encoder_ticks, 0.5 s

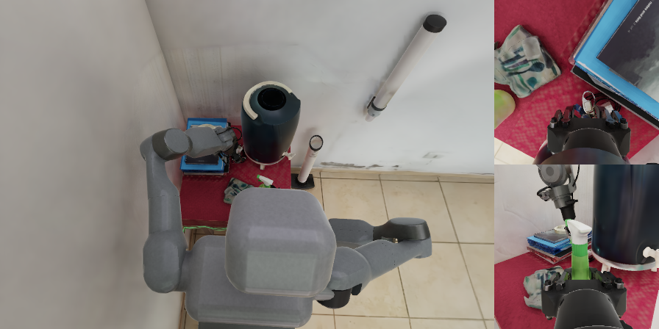R joints -12 28 -83 112 50 25 29, 417 -57 124, 71 63 -31, 66 -75 0, 34. L joints -38 -78 120 -69 74 -27 -15, 586 94 71, 13 -16 -98, 80 59 1, 47. Camera -43 2 1305, 44 3 -90, 5 -100 0
1909,2367,1105,3322,2615,2336,2376,34,1619,1166,3411,1266,2892,1736,1880,47

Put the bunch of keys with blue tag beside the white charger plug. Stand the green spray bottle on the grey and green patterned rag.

1909,2367,1105,3322,2615,2336,2376,0,1668,1162,3391,1321,2922,1741,1862,1
